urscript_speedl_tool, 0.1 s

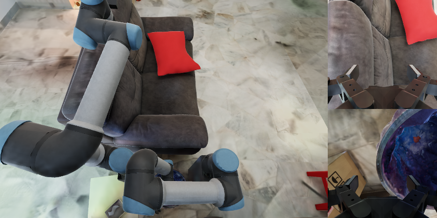R -15 1304 -44, 25 94 -24, 37 14 92, 85. L -246 505 693, -5 88 47, 100 7 -2, 84. Camera 1612, 0 87 48, 100 0 0

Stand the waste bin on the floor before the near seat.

speedl(in_tool([0.001, 0.000, -0.006, 0.00, 0.00, 0.00]), a=5) # right
rq_move(0) # right
speedl(in_tool([0.000, 0.000, 0.000, 0.00, 0.00, 0.00]), a=5) # left
rq_move(2) # left
